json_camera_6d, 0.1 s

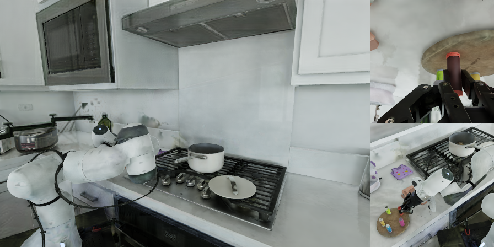R -539 218 1228, -30 56 78, -91 8 -41, 19. Camera 465, -1 -99 -17
{"arm": {"position": [-0.539, 0.218, 1.228], "rotation": [0.290, 0.828, -0.480, -0.909, 0.082, -0.408], "gripper": 0.019}}

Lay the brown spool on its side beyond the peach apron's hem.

{"arm": {"position": [-0.530, 0.199, 1.228], "rotation": [0.339, 0.806, -0.486, -0.907, 0.142, -0.397], "gripper": 0.000}}
